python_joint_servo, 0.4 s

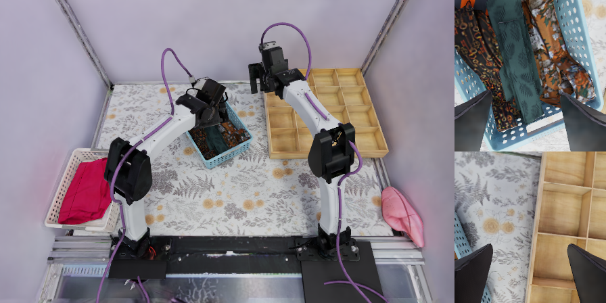R joints 21 124 118 -36 13 5, 550 -128 203, 77 6 -63, 14 -99 7, 83. L joints -32 111 96 -42 -17 -41, 417 74 160, 62 -2 -78, 17 -97 15, 76. Camera -171 -1 960, 50 2 -87, 1 -100 -2
right.servo_j([0.372, 2.166, 2.066, -0.625, 0.224, 0.089])
right.gripper.move(0.083)
left.servo_j([-0.555, 1.929, 1.676, -0.738, -0.299, -0.710])
left.gripper.move(0.076)

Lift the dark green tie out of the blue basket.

left.servo_j([-0.621, 2.041, 1.800, -0.963, -0.377, -0.904])
left.gripper.move(0.063)
